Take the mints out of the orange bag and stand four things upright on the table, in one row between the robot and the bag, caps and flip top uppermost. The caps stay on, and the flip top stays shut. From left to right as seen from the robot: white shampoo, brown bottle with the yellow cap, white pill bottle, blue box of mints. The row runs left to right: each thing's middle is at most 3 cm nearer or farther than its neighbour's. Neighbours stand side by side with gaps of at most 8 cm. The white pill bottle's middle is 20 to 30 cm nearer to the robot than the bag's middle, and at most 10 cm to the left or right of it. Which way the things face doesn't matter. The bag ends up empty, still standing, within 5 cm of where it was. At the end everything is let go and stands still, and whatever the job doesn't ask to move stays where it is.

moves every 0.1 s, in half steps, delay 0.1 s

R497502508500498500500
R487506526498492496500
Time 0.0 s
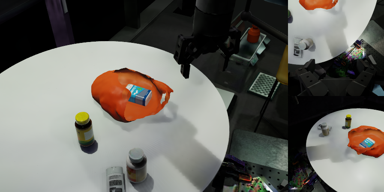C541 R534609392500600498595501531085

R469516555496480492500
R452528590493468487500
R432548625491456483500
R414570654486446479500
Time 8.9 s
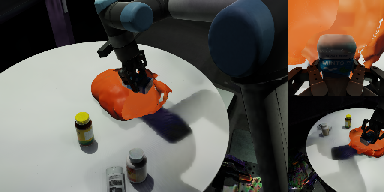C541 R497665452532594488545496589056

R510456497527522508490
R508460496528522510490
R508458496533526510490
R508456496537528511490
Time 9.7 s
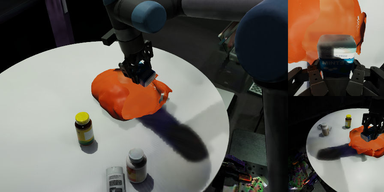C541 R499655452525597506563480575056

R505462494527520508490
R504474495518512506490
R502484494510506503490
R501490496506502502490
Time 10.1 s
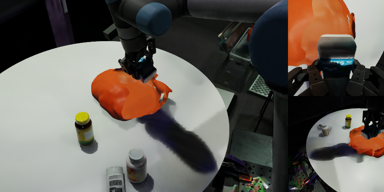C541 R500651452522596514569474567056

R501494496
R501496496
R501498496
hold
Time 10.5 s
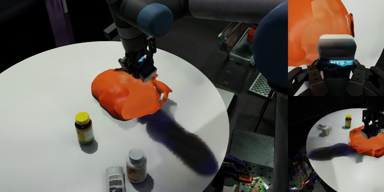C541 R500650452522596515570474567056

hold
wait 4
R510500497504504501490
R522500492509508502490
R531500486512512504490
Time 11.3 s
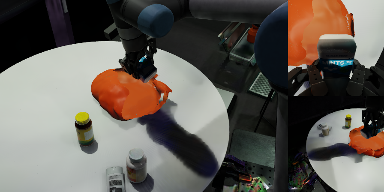C541 R500650451522596516570473566056

R538498484516514505490
R542498482516514505490
R545498482521518506490
R545498482525520507490
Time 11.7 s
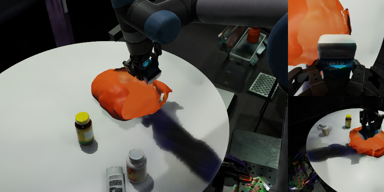C541 R505650449521596521574470561056

R546498483528524510490
R538498487524520509490
R537498486525520507490
R538498484527522508490
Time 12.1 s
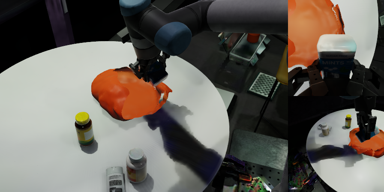C541 R510650447520594529580467550056

R539498483528524510490
R534498486524520509490
R535498484525520507490
R536498483527520508490
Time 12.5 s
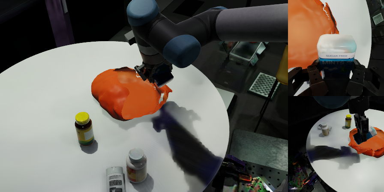C541 R514650445520591537585465539056

R539498483529522508490
R534498483525520507490
R535498484525520507490
R536498483527522508490
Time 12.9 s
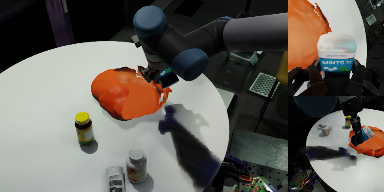C541 R518650443521587545589464528056

R539498483528522510490
R535500484524520509490
R535500484524520509490
R536502483527520508490
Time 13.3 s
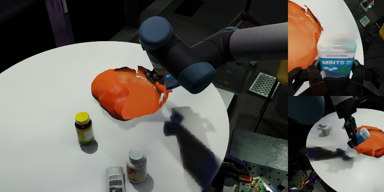C541 R522649441522583552592464518056

R539502483528522510490
R534502483525520507490
R535504484525520507490
R536508483525522507490
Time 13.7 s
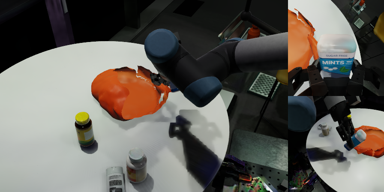C541 R527650439524577559594467505056

R539510483528522510490
R532508485524520509490
R532510485525520507490
R534514483527522508490
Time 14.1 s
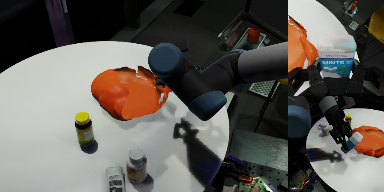C541 R531651437527571565595470493056

R536516483528522510490
R531516486524520509490
R530522485525520507490
R528526487525520507490
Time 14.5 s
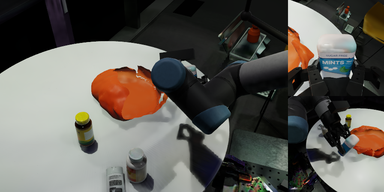C541 R535652436530565569595474483056

R530530485528522507490
R524528489523520506490
R523532490525520507490
R521534489525522507490
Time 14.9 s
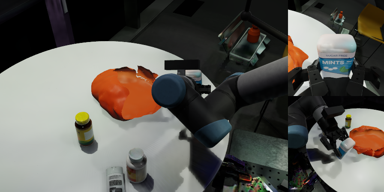C541 R539655434535558573594480471056

R520540490527522508490
R517534491522518507490
R515538494525520507490
R512538494525520507490
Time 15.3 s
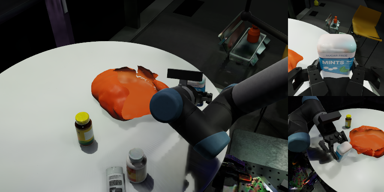C541 R541659433540551576591487461056

R511540496525520507490
R508538496523520506490
R507538498519516505490
R504536498515512504490
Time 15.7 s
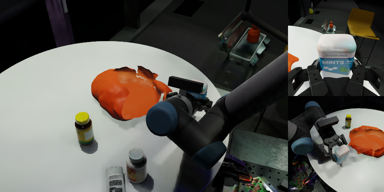C541 R542663432545545577588494453056

R504534498510508503490
R503532500506504502490
R501530498
R501528498503502500490
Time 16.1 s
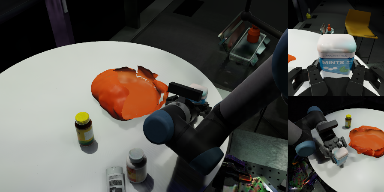C541 R542667432546542578586497450056

R501526498
R501524498503504500490
R500522500
R500520500
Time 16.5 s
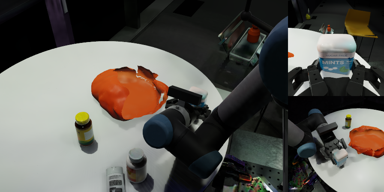C541 R542670432547541578586498449056

R500518500
R500516500502502501490
R499514502
R499514502
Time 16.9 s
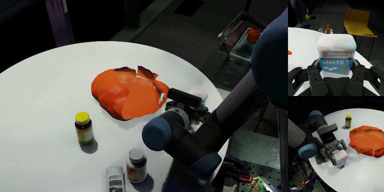C541 R543672432548541578585498448056

R500512500
R500512500503500500490
R500512500
R500512500
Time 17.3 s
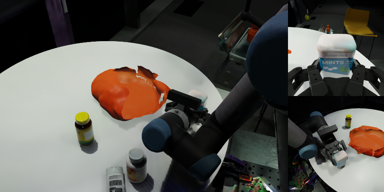C541 R542673432548541578585499448056

R500512500
R500512500500502500490
R500512500
R500512500
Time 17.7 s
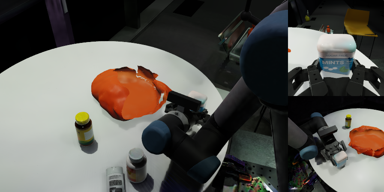C541 R542674432548540578585500448056

R500512500
R500510500501502498490
R499508502
R499506502
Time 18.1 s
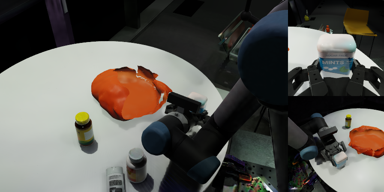C541 R543675432548540578585500447056

R499504502
hold
hold
hold
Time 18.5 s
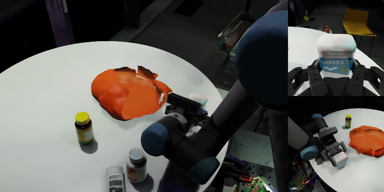C541 R543675432549540578585499447056

hold
hold
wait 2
R500498500500500500529
R500498500500500500529
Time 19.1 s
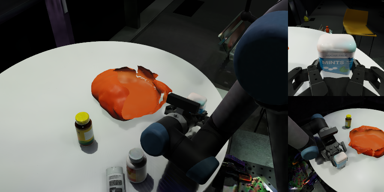C541 R543675432549540578585499447056

R500498500500500500529
R500496500502500501529
R498486496496500505529
R495474493491500508515
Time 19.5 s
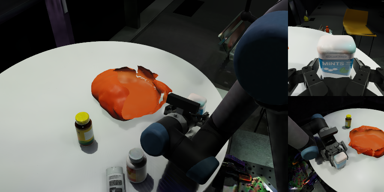C541 R543675432549540578585499447084

R493466489484500510500
R494460488483500512500
R493458487474500517500
R493458487465500521500
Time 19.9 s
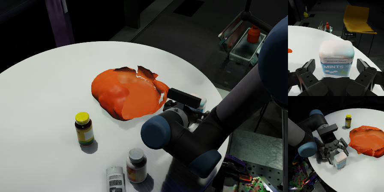C541 R542671431547546575585500447085

R496466489468500521500
R494466488464500523500
R494464488460500525500
R496470489465500521500
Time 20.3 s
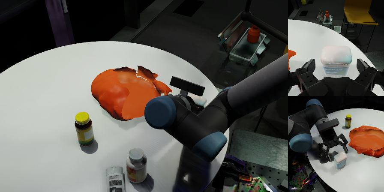C541 R541667429542561567585500447085

R494466488464500523500
R494464488460502525500
R496470489467502522500
R494466488465502521500
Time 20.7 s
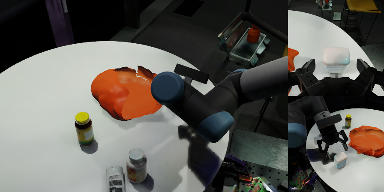C541 R540663428535574557585500447085

R494464488465500521500
R494464488468500521500
R496472492475500516500
R497480495483500512500
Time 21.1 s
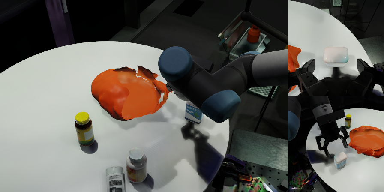C541 R539659426529584546585500447085

R500488497491500505500
R500494500
hold
hold
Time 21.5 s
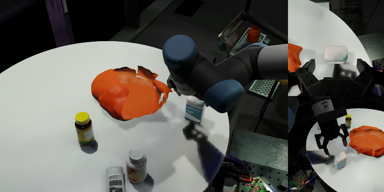C541 R539658426527586543585500447085

hold
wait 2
R488502493499502504500
R454506471493504512500
R407512437485508526500
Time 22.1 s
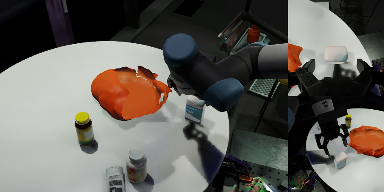C541 R538657426526587542585500447085

R359518391473514537500
R319518345462520544500
R300514301453526547500
R342510332460522535500
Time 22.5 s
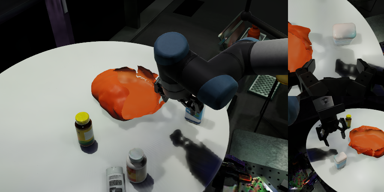C541 R521659412513594530581507441085

R350504313456526529500
R366498308456526524500
R381494309455526518500
R405492336462522513500
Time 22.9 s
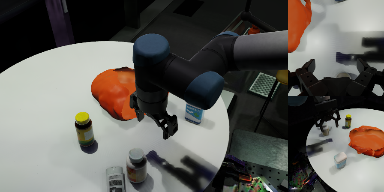C541 R503659390503599512573506432085

R436494384474514507500
R463498427485508503500
R481500460492504501500
R490502480
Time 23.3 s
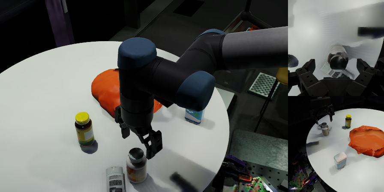C541 R495658377500600501569501427085

R496504489
R498504493
R499504494
R500504497
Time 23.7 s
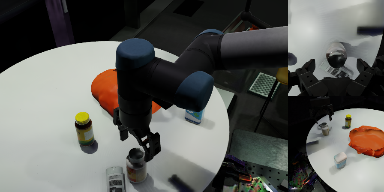C541 R495658376500600500568500427085

hold
hold
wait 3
R499532502
R500592503
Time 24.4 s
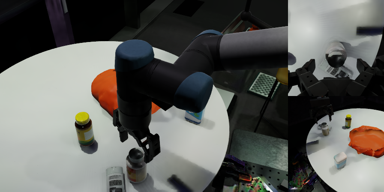C541 R494659376500600500568500427085

R504622501
R504608501
R506578499
R506546499
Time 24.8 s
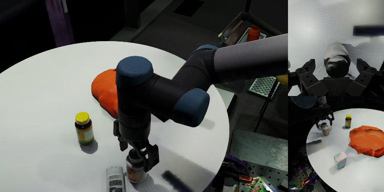C541 R494669376500600500568500427085

R504524501
R504512501
R504506501
hold
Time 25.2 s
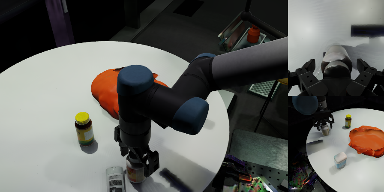C541 R495674376500600500568500427085

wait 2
R500496500
R500496500
R497496500
R497496500
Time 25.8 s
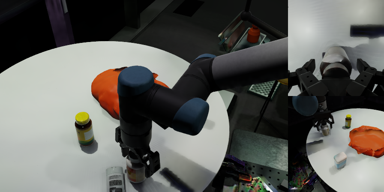C541 R495674376500600500568500427085

R497496500
R497496500
R497496500
hold
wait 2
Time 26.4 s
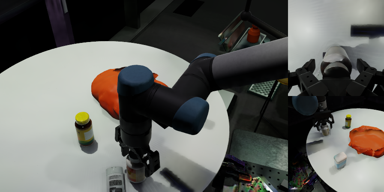C541 R495674376500600500568500427085

hold
hold
R500500500500500500460
R500500500500500500460
R500500500500500500460
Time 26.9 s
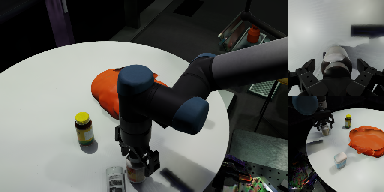C541 R495674376500600500568500427085

hold
R500500500500500500460
R500500500500500500460
R502488501500500500460
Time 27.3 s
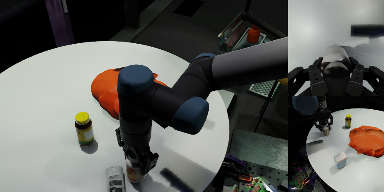C541 R495674376500600500568500427053

R503476502500500500460
R505466504500500500460
R506458505
R507454508
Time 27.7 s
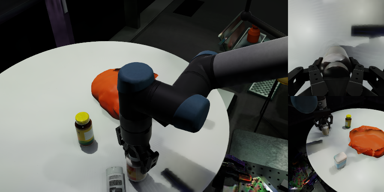C541 R495671376500600500568500427053

R508452509
R507452511
R505464509
R504476508
